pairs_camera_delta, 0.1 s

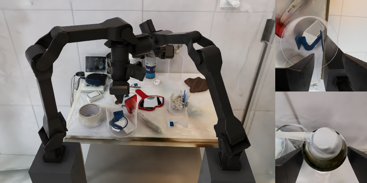R 68 -170 1280, -1 10 99, 100 1 1, 61. L -59 20 936, -1 88 48, 2 48 -88, 41. Camera 741, 0 -81 -59

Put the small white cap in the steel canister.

R: position x=+0 y=-4 z=-15 rotation rx=+0.0 ry=-0.1 rz=+0.3 grip=-1 | L: position x=+0 y=+0 z=+0 rotation rx=+0.1 ry=+0.0 rz=+0.0 grip=-1
